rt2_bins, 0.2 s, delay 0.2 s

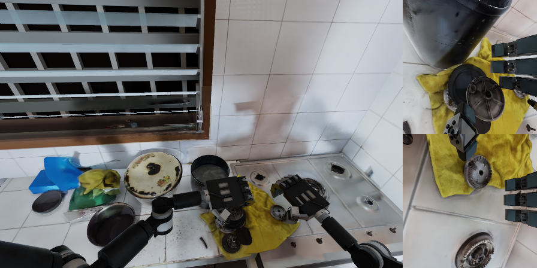R 502 -362 64, 6 -9 -99, -97 24 -8, 89, tips -112 -50 140, -141 -151 138, -115 -171 137, -90 -190 129. L 465 -123 109, 23 10 -97, 78 -62 12, 59, tips -108 56 138, -130 139 135, -93 143 136, -69 161 129. Base. Camera 39 2 823, 79 0 -61, 1 -100 1

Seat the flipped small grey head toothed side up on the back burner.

0 128 128 128 128 128 128 58 128 128 128 128 128 128 128 128 128 128 128 128 116 124 163 85 183 147 126 128 128 128 128 128 128 128 128 128 128 128 128 128 128 128
